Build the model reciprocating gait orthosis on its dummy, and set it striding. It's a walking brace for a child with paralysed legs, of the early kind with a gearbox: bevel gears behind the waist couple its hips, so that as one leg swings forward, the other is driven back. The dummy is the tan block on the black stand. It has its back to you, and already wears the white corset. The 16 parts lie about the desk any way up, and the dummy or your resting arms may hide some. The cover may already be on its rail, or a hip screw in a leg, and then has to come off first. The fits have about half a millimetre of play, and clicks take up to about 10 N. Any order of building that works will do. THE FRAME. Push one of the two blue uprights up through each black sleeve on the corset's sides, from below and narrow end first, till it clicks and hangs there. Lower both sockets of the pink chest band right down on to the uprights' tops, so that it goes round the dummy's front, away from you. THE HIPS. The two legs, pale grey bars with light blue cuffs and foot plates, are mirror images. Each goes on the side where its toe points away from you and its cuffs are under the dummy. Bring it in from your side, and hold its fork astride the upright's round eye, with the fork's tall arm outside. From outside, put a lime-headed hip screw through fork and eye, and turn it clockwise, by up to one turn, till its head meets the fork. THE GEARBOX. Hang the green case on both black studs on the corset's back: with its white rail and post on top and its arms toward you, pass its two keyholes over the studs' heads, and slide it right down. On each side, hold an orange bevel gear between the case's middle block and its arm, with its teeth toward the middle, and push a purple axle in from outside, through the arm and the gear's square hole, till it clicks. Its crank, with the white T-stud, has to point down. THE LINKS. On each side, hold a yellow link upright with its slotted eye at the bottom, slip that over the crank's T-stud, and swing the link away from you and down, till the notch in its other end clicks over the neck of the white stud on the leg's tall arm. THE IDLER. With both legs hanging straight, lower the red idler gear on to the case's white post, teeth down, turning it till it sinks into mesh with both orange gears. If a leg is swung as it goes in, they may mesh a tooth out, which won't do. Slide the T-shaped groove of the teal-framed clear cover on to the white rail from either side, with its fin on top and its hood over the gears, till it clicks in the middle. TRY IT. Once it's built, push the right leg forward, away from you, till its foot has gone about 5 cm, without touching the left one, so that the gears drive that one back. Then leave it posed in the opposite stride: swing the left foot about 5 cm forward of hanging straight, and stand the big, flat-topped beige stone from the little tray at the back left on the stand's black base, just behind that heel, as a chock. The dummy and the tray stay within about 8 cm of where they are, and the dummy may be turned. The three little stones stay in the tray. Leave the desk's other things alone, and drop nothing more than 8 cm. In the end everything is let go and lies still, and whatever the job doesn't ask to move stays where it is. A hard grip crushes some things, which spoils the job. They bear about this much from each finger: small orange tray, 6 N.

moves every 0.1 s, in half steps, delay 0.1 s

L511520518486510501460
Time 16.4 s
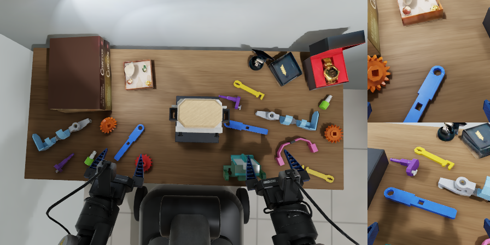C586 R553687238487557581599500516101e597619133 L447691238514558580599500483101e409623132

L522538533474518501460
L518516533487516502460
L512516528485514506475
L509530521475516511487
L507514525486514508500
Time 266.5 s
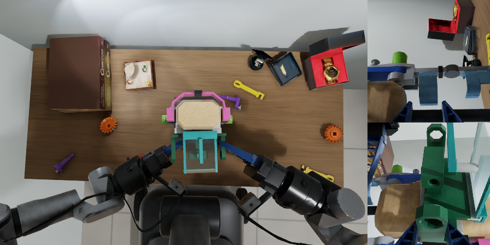C586 R516650247414501551499400501025e607626156 L501675251586500551500600501027e396631197

R498486499
R498486499
R498486499
R498486499
R498486499
R498486499
R498486499
R498486499
R498486499
R498486499
R498486499
R498488499503498506490
R498490499504500509490
R500494500502500513490
R502500501500500512490
R502502501500502509490
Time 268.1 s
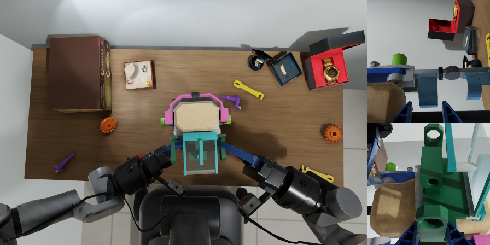C586 R516649246414495551506400500024e604628155 L501675251586500551500600501027e396631197

R502504501500502509490
R502504501499504506490
R502502501499506502490
R500502500500506500490
R500502500500506500490
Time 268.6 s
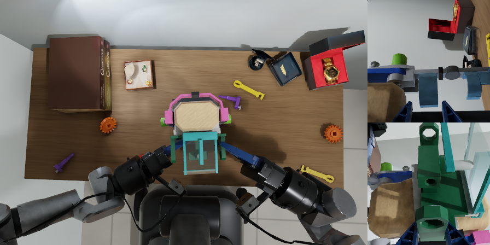C586 R516649247416492554509400499024e602631153 L501675251586500551500600501027e396631197

R500502500500506500490
R500500500500506500490
hold
hold
hold
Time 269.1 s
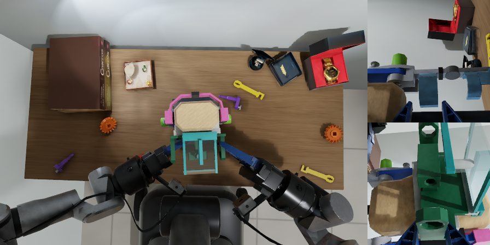C586 R516649247418492557509400500024e601631151 L501675251586500551500600501027e396631197

hold
R500500500499500497490
R500500500498500495490
R500500500499500493490
R500500500499500493490
R500498500499500493490
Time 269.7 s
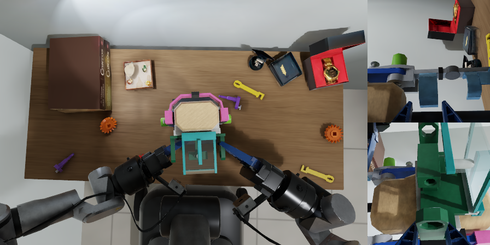C586 R516649247418496557505400500024e602629151 L501675251586500551500600501027e396631197

R500498500499500493490
R500500500499500493490
R501502498
R501504498
R500508500
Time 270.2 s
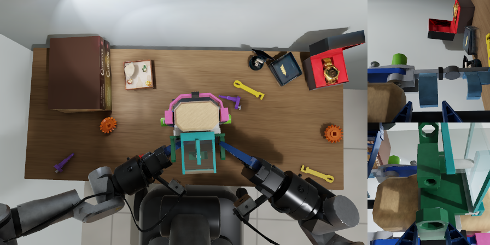C586 R516649247418500557500400500024e604627152 L501675251586500551500600501027e396631197

R500510500
R500512500
R500508500
R500504500
hold
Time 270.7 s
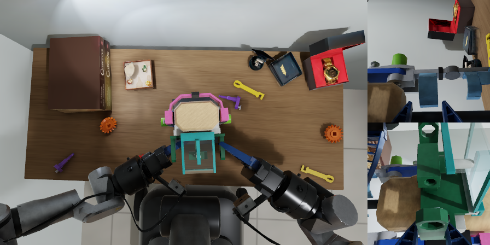C586 R516651247418499557500400499024e603628152 L501675251586500551500600501027e396631197

hold
hold
R500500500
R500500500498500499519
R500500500498500499519
R500498500500498500513
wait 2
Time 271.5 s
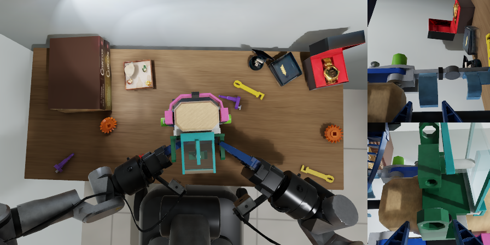C586 R516651246418500557500400500042e604627152 L501675251586500551500600501027e396631197

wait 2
R507498495
R515498490
R518500489
R511502493
R511502493
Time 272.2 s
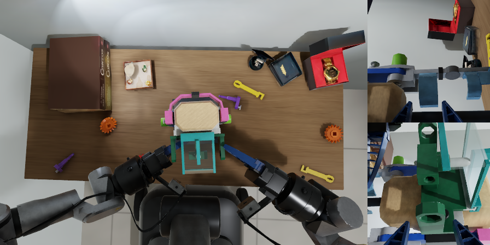C586 R518651245417500556500400500042e604626150 L501675251586500551500600501027e396631197

R514500492
R513502494
R512502495
R510502494
R510502494
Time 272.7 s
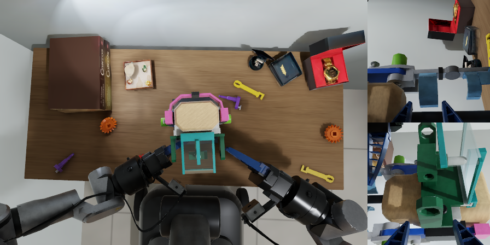C586 R521651243417500556500400500042e605624148 L501675251586500551500600501027e396631197

R510502494
R510502494
R510502494
R510500494
R510500494
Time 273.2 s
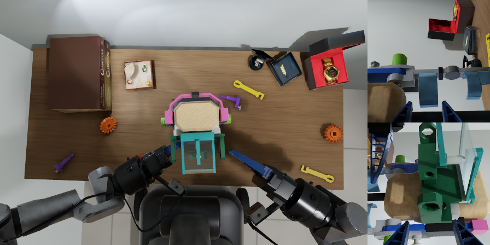C586 R523651241417500556500400500042e605623147 L501675251586500551500600501027e396631197

R510500494
R510502494
R509502496
R508502498
R505500498
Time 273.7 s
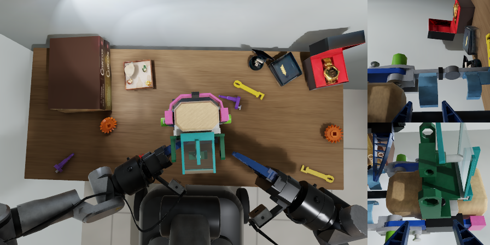C586 R525651240417500556500400500042e605622145 L501675251586500551500600501027e396631197

hold
hold
hold
R501498498505500496479 L492492493503500499473
R499496497508500493479 L485484489507498499473
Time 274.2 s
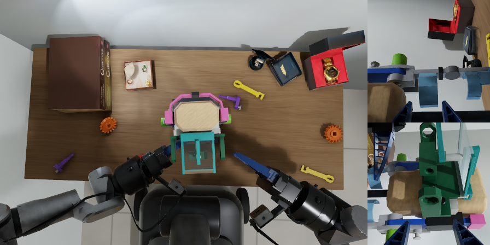C586 R525651240418500557499400499032e605621145 L500675251586499551500600501013e396630197

R498494496509498492489 L483482486510498499487
R499494497508498491500 L483480486511498497500
R499494497508500491500 L482480487511498497500
R499494497508500493500 L485482487508498498500
R498494499507498495500 L487486490507498499500
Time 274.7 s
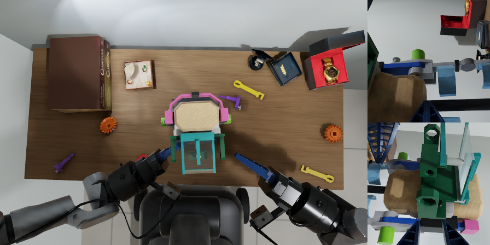C586 R525649239417502556492401492021e606620144 L496670248585493552502599511000e394629194

R498494499507498495500 L483486493508498498500
R499494497508498493500 L480484495509498496500
R499494497509498492500 L478486494508498498500
R498494496509498492500 L476486493510500499500
R497494498509498492500 L476484493510500499500
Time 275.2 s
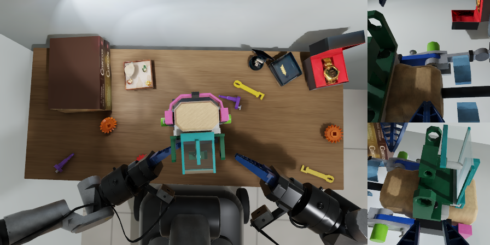C586 R525648239416503555486402484021e606619144 L491665246584486552504598519000e392627192

R498494499509498492500 L477484496510498499500
R500496500506500494500 L482488495508498498500
R499496497506500494500 L479488500508498498500
R499496497509498492500 L477486503510498499500
R498496499509498492500 L475484507509498500500
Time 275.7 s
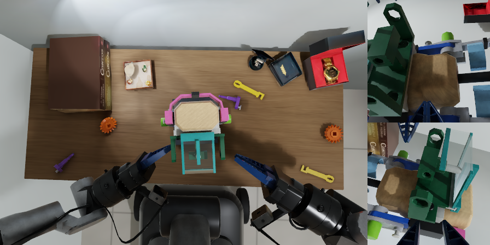C586 R524647239416505554480405477021e606618144 L486661245583480552506596527000e390625191

R498494499509498492500 L477484508509498500500
R499494497511498493500 L478482506512498500500
R499496497508498493500 L476484505512498500500
R498496499506500494500 L481488505507498499500
R498494499511500493500 L490484506510496503500
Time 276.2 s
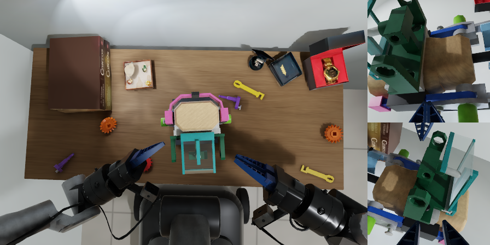C586 R524646238416506553474408470021e607618144 L480657247582476552506594535000e388623191

R498494499514498492500 L493476508513496505500
R498494499512498491500 L495472509513496505500
R497492498513498489500 L495472509513496505500
R498494499511498493500 L496478507510496503500
R498496499511498493500 L502480504509496505500
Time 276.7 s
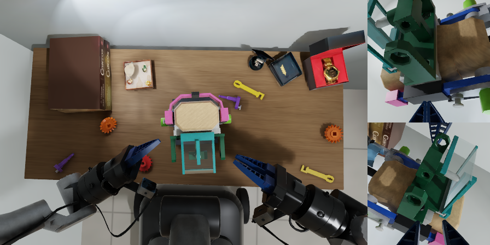C586 R524644238415507552468415459021e606617143 L479651248581473552500589546000e386620191

R498496499512498491500 L510478499509496508500
R497492501514498492500 L512474500511496509500
R497494501514498492500 L512474500509496508500
R498494499511498493500 L510476499508496507500
R498490499519498488500 L504488500505498503500
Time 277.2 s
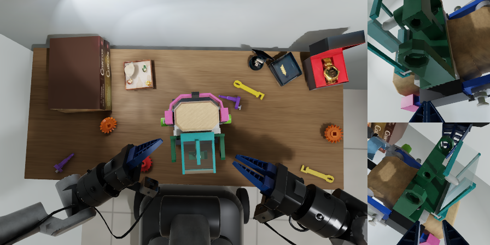C586 R523643238415508552462422449021e606617143 L481645248581475552492584553000e385618190

R496488500529496482500
R494488499531496481500
R496490500531496481500
R496490500533496482500
R495490502533496482500
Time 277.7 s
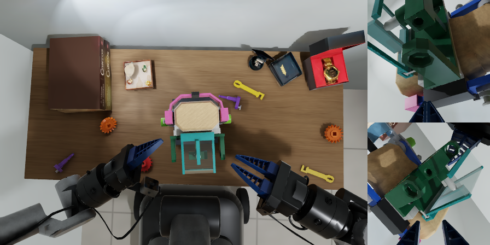C586 R522641237414509551453448429021e605619142 L481645248581474552491584554000e385617189

R495490502533496482500
R496490502533496482500
R495492504532496484500
R494492503532496484500
R496494502532496484500
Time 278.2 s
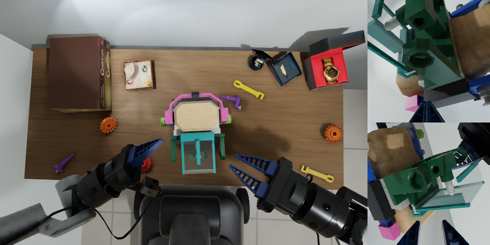C586 R521640237414508550450480416021e602622141 L481645248581474552492584554000e385617189

R496494502535498483500
R495496504535498483500
R496496502532498484500
R496496502532498484500
R496496502534498485500
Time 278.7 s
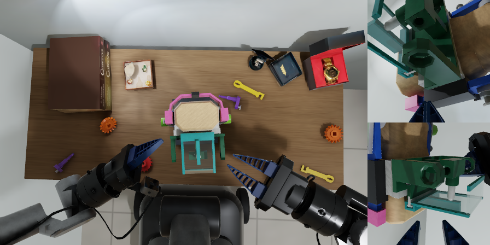C586 R520639237413507549452515414021e597626140 L481644248581474552492584554000e385617189

R496496502534498485500
R498500503531498486500
R496500502533498487500
R496500502534500485500
R497500501534500485500
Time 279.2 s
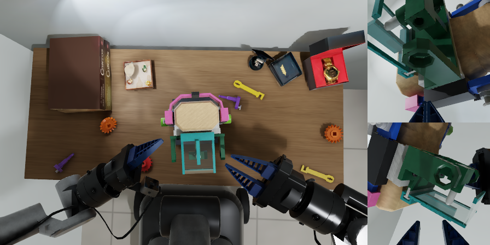C586 R519639237413504549459548423021e592631140 L481644248581474552492584554000e385617189

R498500499534498485500
R499500502531500486500
R499500502532500484500
R497502498534500485500
R497502498534500485500
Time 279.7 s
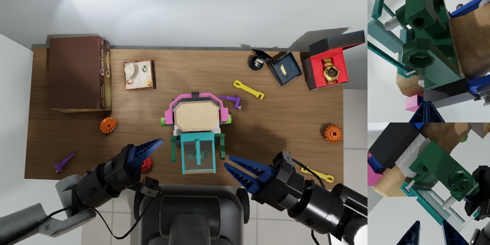C586 R518639237412501548469575442021e587634139 L481644248581474552492584554000e385617189

R499502497533500487500
R499502497533500487500
R499502497531500486500
R498502495532500484500
R499504493534500485500
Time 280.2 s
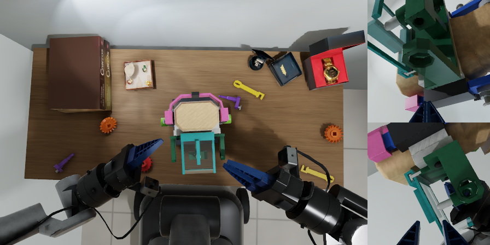C586 R517639235412499547482593469021e582636138 L481644248581474552492584554000e385617189

R499504493533500487500
R501502498517500491500
R502502497516500493500
R499502493525500489500
R500502496518500492500
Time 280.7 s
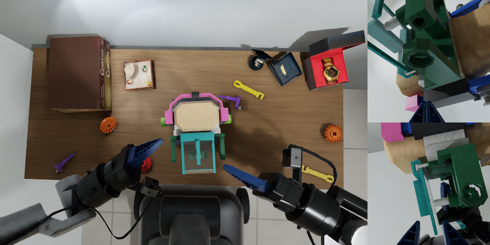C586 R517640233411497546492599492021e578638137 L481644248581474552492584554000e385617189

R500500496518500492500
R499502493522500490500
R499502493519500490500
R500502496510500494500
hold
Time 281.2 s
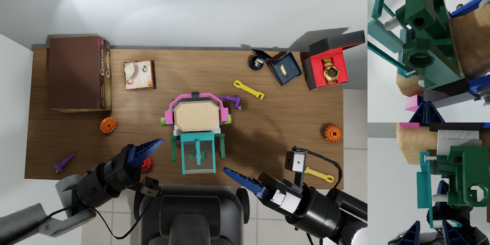C586 R517640232411497545500600507021e576638136 L481644248581474552492584554000e385617189

hold
hold
R492500507
R483500509
R479496509
R482496508
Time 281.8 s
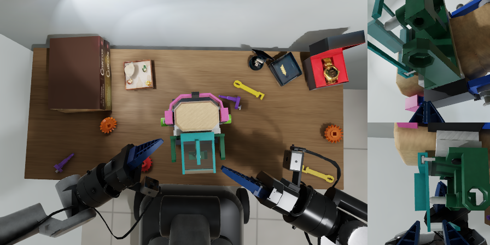C586 R515640233411497545501600507021e576639137 L481644248581474552492584554000e385617190

R483496509 L505498503
R484496507e510500506 L509496505
R484496507e513498505 L510496506
R485498503 L509496505
R490498501 L505498503
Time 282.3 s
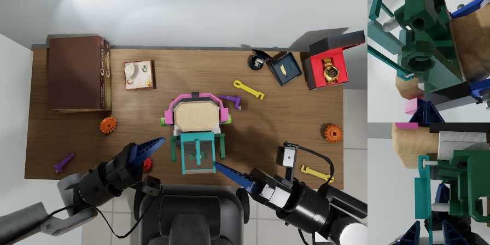C586 R511640235411497545500600507021e576639138 L483644249581474552492584554000e385618190

R495500502 L507498504
R494500503 L508498507
R491498504 L508496507
R492498502 L509498505
R494498503 L509498505
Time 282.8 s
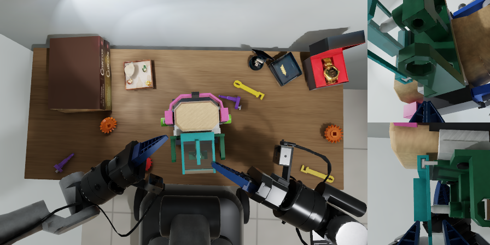C586 R510640235411497545500600507021e577640139 L485643250581474552492584554000e386618191

R494498503e511498501 L507498504
R496498502e511496501 L507498504
L507498504
L509496505
L505498503
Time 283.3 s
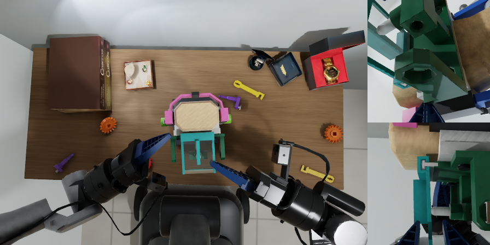C586 R509640236411497545500600507021e577640140 L487643251581474552492584554000e386619191

R498498499501500503479 L505498503
R498500499501500503479 L506498506
R500502500500500500492 L505498503
hold
hold
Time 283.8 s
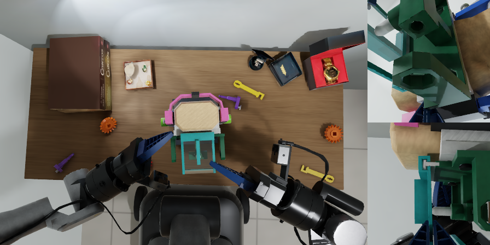C586 R509640236411496545500600508003e577640140 L488642252581474552492584554000e387620192

hold
R496500500
R491500500
R489500499
R488500500
R488500500
R489500503
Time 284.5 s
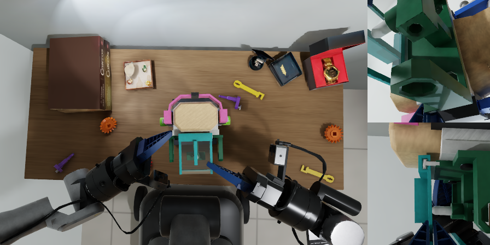C586 R508639235411496545500600508003e577640139 L487642253581474553492584554000e387620192

R483502502
R479502500 L505502496
R477502501e502500501 L506504494
R470504499e503500502 L507504492
R466506499 L509506489
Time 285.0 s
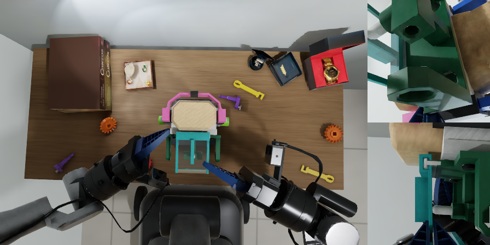C586 R505639236411496546499600508004e576640139 L486642254580473554491583555000e387619192

R459506500 L510506490
R452506500 L510506490
R444506501 L511506488
R450504499 L511506488
R476500498 L518504480499506502500
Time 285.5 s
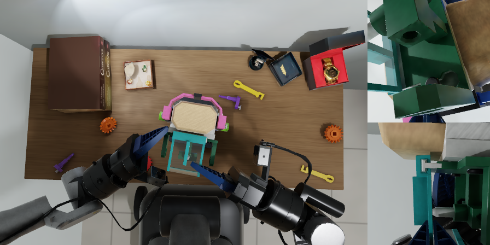C586 R498640235411497545500600508003e575641140 L485641255580473554491583555000e387619192

R478500499e504500505 L514506483499506502500
R475500500e506502506 L514506483497506501500
R500500500500500500497 L514508483
R500500500 L514508483
L511510485
